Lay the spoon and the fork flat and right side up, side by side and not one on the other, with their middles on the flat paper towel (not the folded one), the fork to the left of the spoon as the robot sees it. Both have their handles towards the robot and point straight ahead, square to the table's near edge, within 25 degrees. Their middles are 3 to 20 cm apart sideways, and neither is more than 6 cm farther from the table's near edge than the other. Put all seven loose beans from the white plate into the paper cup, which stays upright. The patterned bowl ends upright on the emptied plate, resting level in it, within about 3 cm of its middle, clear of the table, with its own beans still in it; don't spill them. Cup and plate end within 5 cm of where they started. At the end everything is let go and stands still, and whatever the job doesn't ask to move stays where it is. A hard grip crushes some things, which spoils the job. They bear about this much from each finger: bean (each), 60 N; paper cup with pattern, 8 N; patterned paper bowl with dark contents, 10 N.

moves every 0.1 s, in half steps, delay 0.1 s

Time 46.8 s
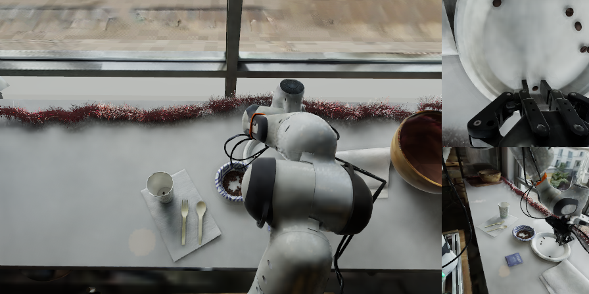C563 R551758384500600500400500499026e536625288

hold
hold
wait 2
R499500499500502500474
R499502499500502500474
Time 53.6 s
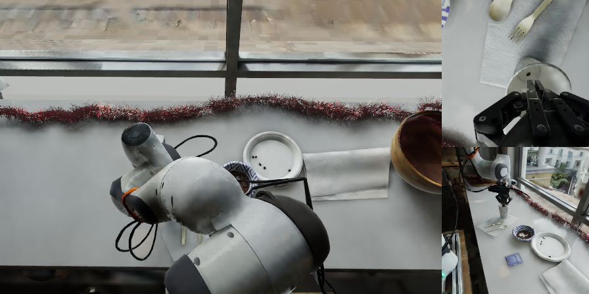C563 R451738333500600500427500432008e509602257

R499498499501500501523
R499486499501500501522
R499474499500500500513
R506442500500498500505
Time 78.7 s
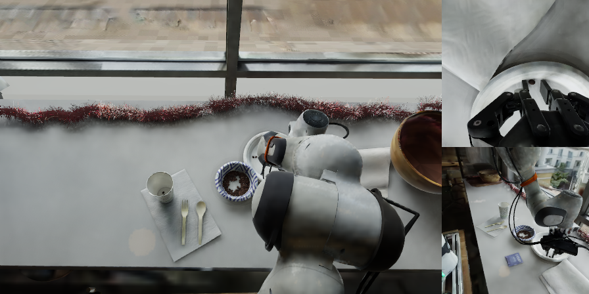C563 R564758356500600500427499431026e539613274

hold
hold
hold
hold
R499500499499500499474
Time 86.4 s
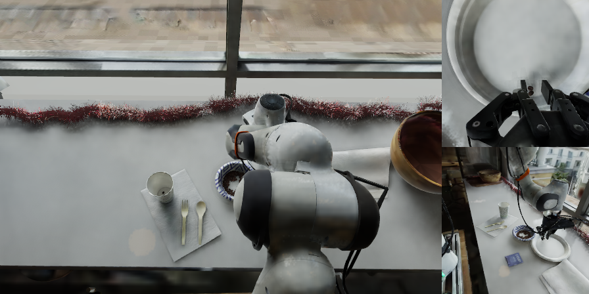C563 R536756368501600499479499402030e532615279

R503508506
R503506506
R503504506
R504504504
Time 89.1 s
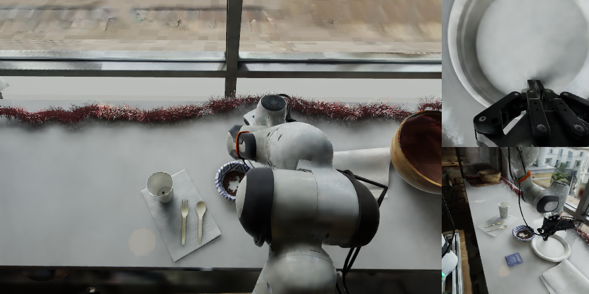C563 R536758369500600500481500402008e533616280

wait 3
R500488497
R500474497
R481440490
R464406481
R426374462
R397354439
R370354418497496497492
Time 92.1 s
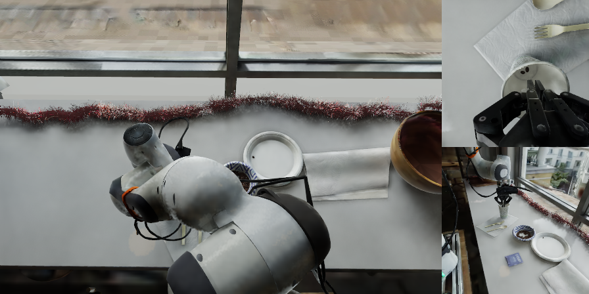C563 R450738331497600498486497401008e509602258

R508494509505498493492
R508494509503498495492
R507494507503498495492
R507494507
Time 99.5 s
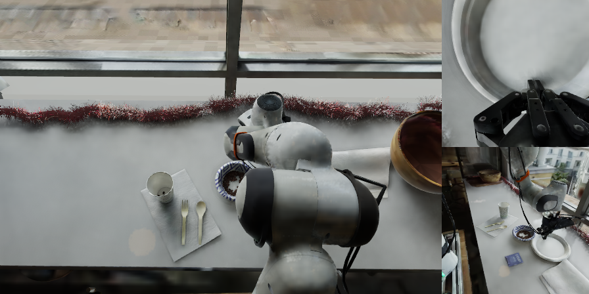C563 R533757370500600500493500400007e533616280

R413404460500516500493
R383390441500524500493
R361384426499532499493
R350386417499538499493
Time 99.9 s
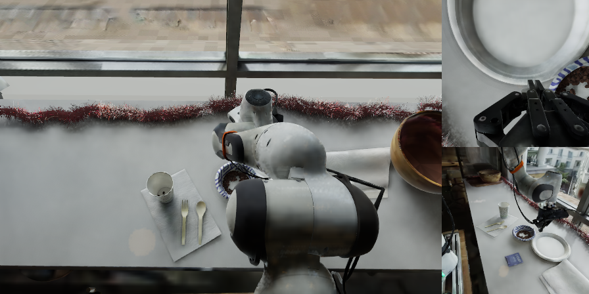C563 R521747366499600500485500401007e528610273

R349392412500546497493
R352400412501550499493
R353410411501552499493
R353418414501552499493
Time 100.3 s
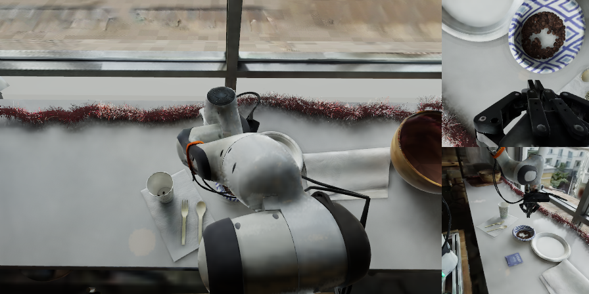C563 R497733355500600499464499407007e519602260

R350428414501552499493
R347436416501550499493
R347458419500546500493
R350476422501542501493
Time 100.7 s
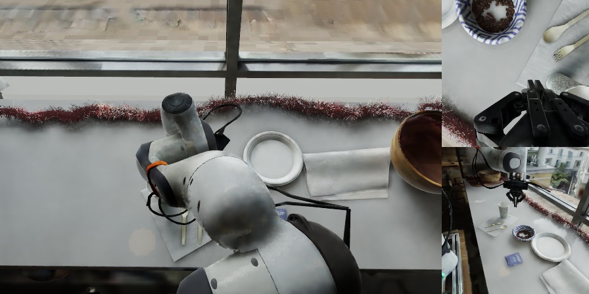C563 R473723343500600500442500418007e513598249

R376516436501534501493
R401548449500528500493
R440572475501518501493
R468588497501510501493
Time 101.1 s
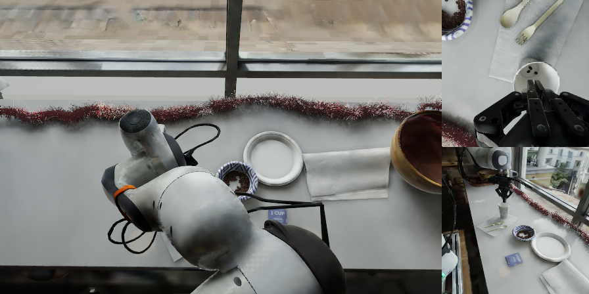C563 R454724332501600499429500429007e510598247

R485580511
R491564516
R490542519
R492524521
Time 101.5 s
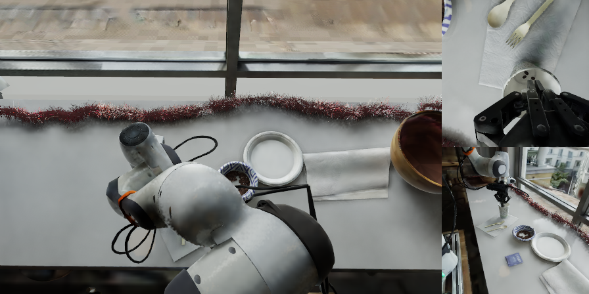C563 R452735330501600498427499432007e509600254

R493512519
R492504518
R492502518
R492502518
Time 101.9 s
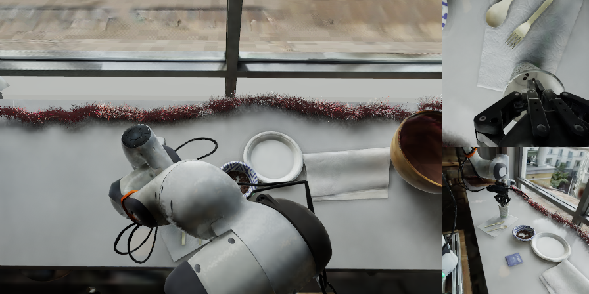C563 R452737330501600498427499432007e509601256

R492502518
R492502518
R492502515
R494502511
R494500508
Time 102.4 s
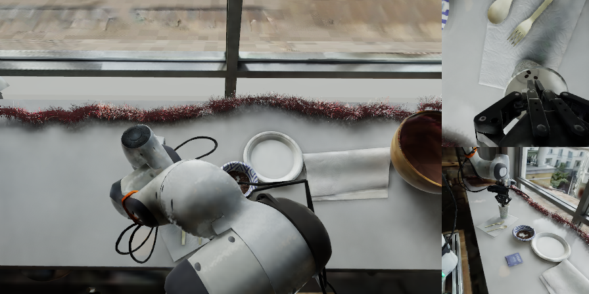C563 R451737331500600500427500432007e509601256

R496500504
hold
hold
hold
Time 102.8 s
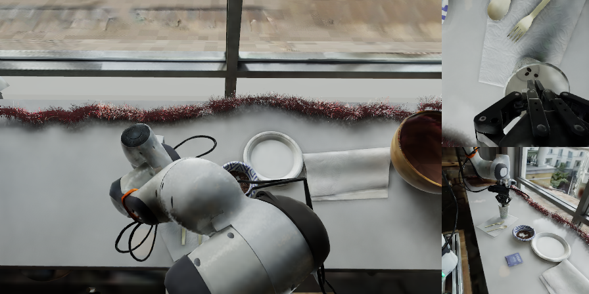C563 R451738332500600500427500432007e509602257

hold
hold
R501498499500500500537
R501498499500500500537
R501484499500500500536
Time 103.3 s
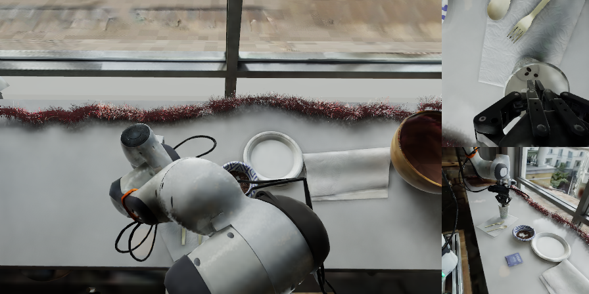C563 R451738332500600500427500432012e509602257

R501472499500500500527
R507436502501504499518
R513402502502508496510
R536390519508526485500
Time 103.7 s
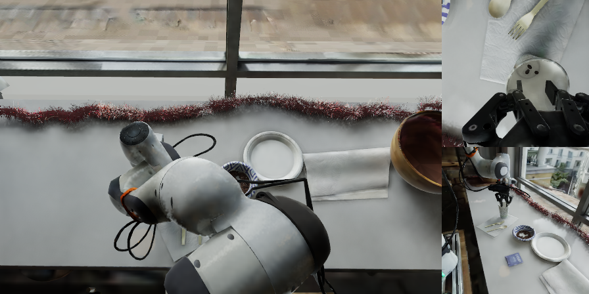C563 R450735334500600501427501432043e509601256

R558392534516544475500
R584428551522566462500
R603466564525580450500
R607506568520590442500
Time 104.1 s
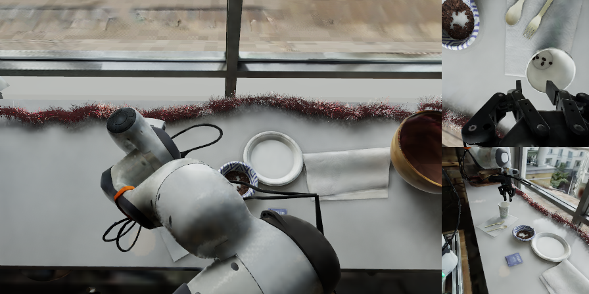C563 R458721340514599508414516451044e509599251

R601534571515596439500
R588558571505600437500
R578574572498600438500
R578592570488600436500
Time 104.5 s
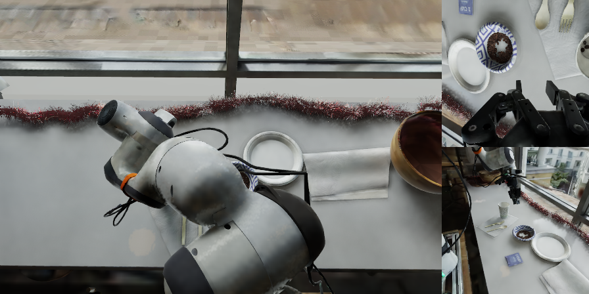C563 R476722349548588503412548497044e507606263

R580606568481600437500
R575616551477586448500
R563620540480572459500
R537590523486548478500
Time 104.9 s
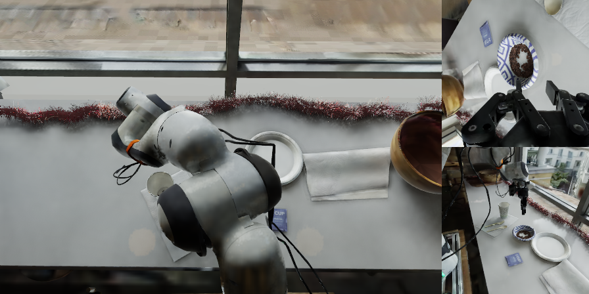C563 R492736355567568471439573529044e500626287

R518558500488530492500
R496524490490516501500
R485496486493510504500
R481486488493508507500
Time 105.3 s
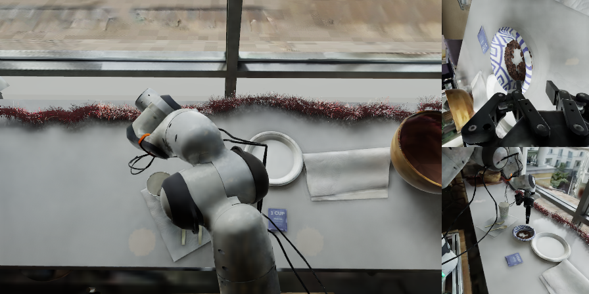C563 R498748358568561460450579535044e497642297

R481486485493506507500
R484490482493506507500
R485494481493506507500
R489494485494504505500
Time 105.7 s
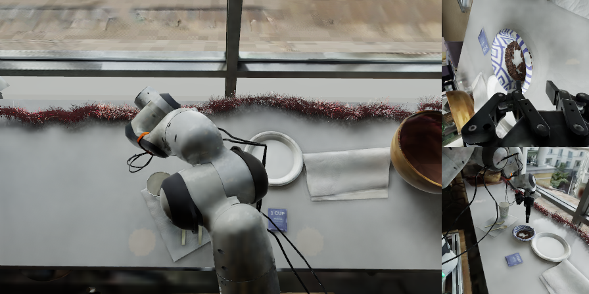C563 R497747358567561458450579536044e497642297

R493494493496502504500
R496496496
R499496499
hold
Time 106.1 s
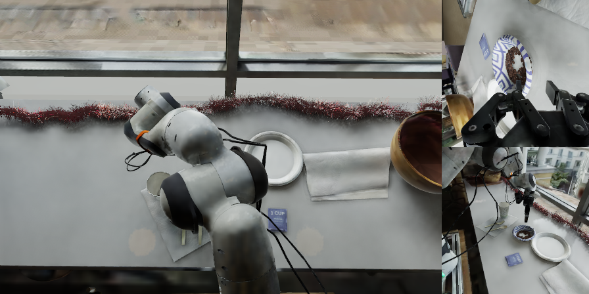C563 R495746356566561456450579535044e497642297

hold
hold
hold
R510506493
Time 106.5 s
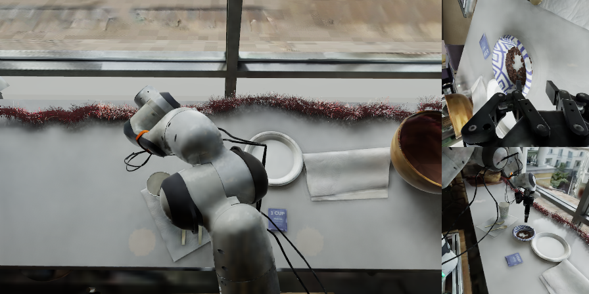C563 R495746356566561456449579535044e497642297

R519514488
R527522482
R532528476
R529530479
R527526482
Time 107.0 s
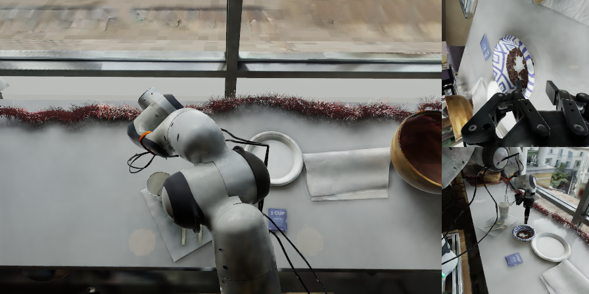C563 R498749355565560454450580533044e498642297

R521518487
R516514491
R513508494506498500500
R510506496506498500500
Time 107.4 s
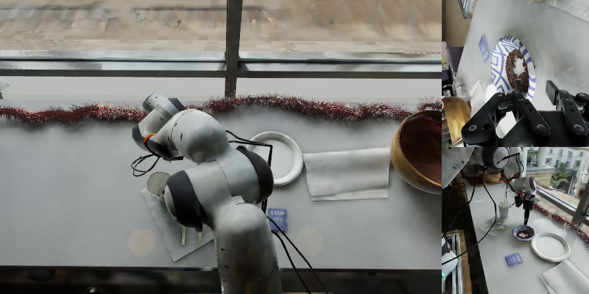C563 R500751353565560453449580533044e500642297

R509506498506498500500
R507506499507498499500
R507506499506498500500
R507506499506498500500
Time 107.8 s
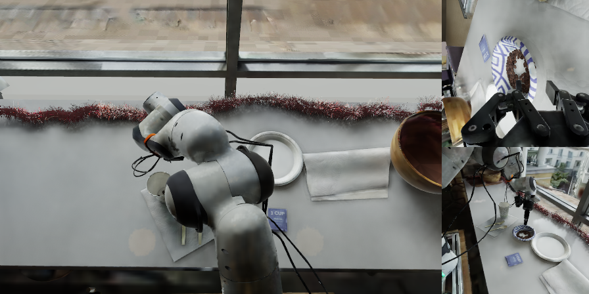C563 R501751352565560454449580533044e500641297

R507504499506498497500
R507502499
R506500500
R503500503
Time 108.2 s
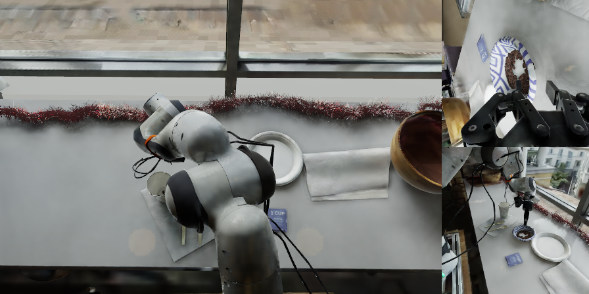C563 R501752352565561455449579534044e500640297

R501500504
R501500504
hold
hold
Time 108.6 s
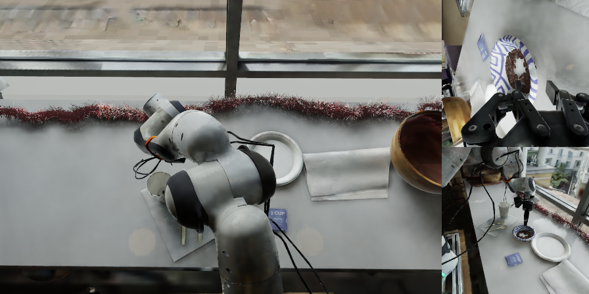C563 R502752352566561456449579534044e500639296

hold
hold
hold
hold
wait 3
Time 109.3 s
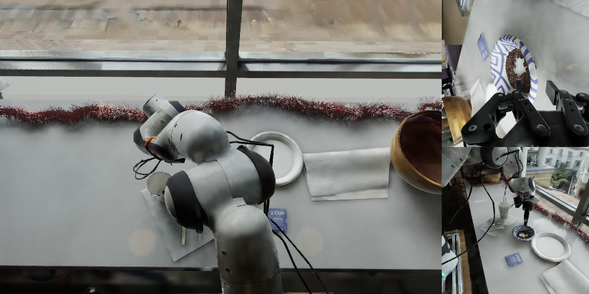C563 R502751352566561456450579534044e500639296

hold
R503506500499500501477
R506512497499500501477
R509516495499500501479
R512520492499500501488
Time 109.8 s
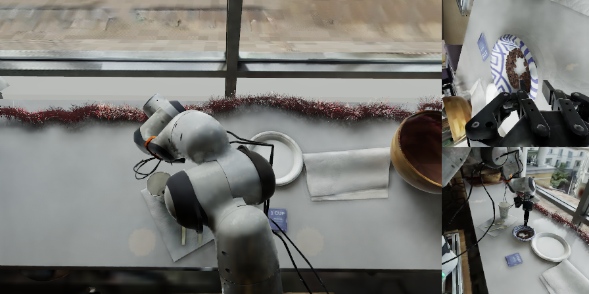C563 R502752352566561456450579535028e500639296

R512522489
R512522489
R509520489
R509518492
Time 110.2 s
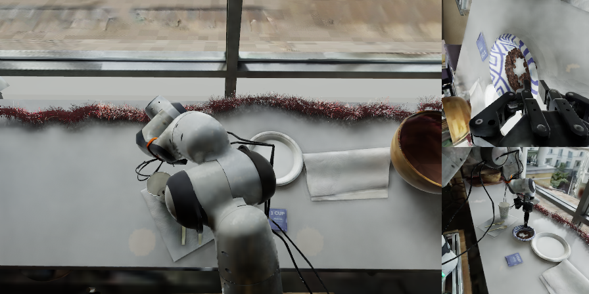C563 R503753351566561456450579534021e500639296

R507514493
R506512495
R504510496
R503510495
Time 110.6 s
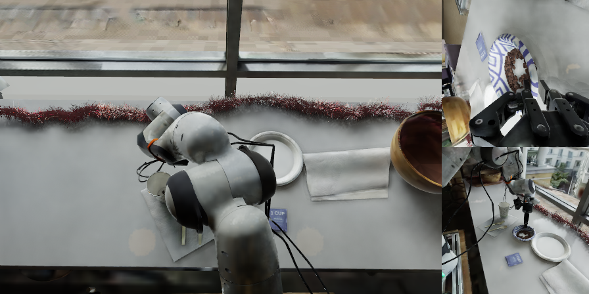C563 R504754351566561456450579534021e500639296

R503510495
R503508495
R503506497
hold
hold
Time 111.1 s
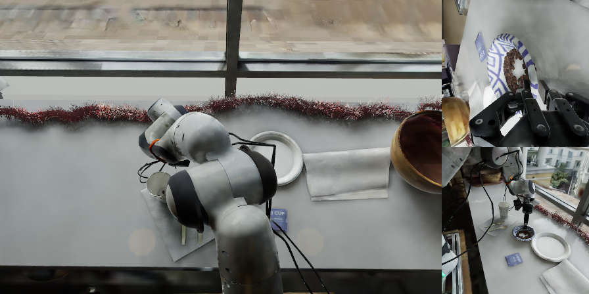C563 R505755350566561456449579534021e501639297

R496500498
R496500498
hold
hold
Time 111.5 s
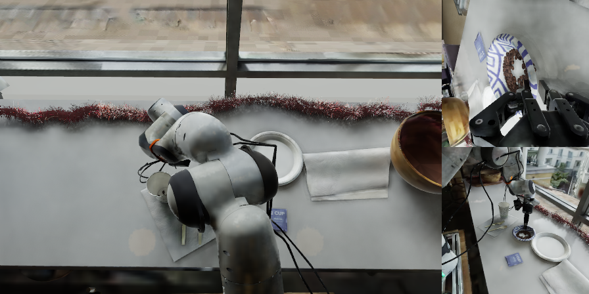C563 R504755350566561456449579534021e501639297

hold
R500502500500500500491
R500502500500500500491
R500502500500500500493
hold
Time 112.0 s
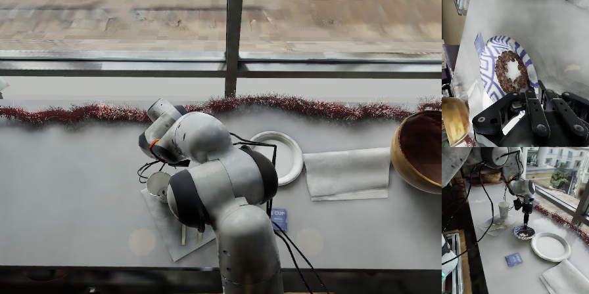C563 R504755350566561456449579534011e501639297

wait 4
R500496500
R500492500
R497478500
R496464498
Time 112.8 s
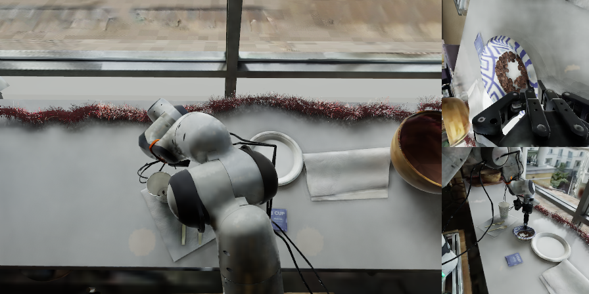C563 R504755350566561456449579534012e501639297

R504446504
R512430508
R537426523
R562430536499500501500
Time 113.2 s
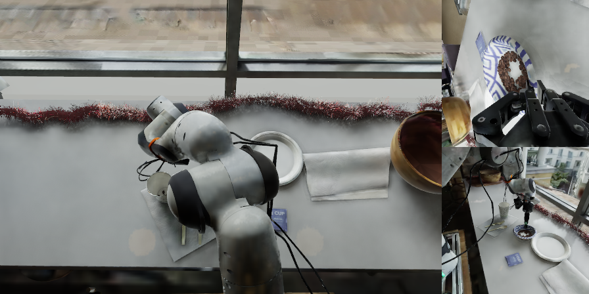C563 R505752352565562457449579535012e502638296

R586442554501500507500
R601452565502500511500
R606466574505498514500
R606476577508496517500
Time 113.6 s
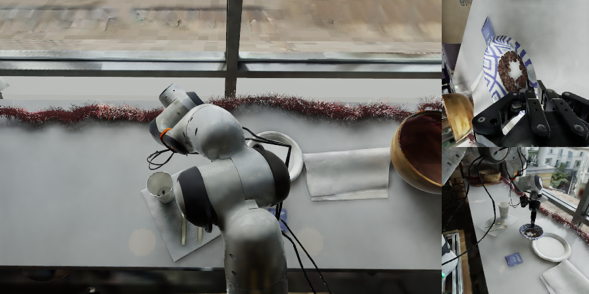C563 R516746359563565457448576538012e507635295

R601486576509496519500
R594492575509496519500
R579500564508496515500
R563508556505496512500
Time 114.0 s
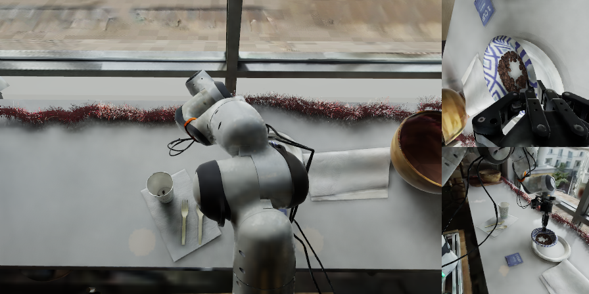C563 R532746370557572461441569542012e515635296

R537520539502494509500
R517532528501494507500
R505536520500494506500
R501534516
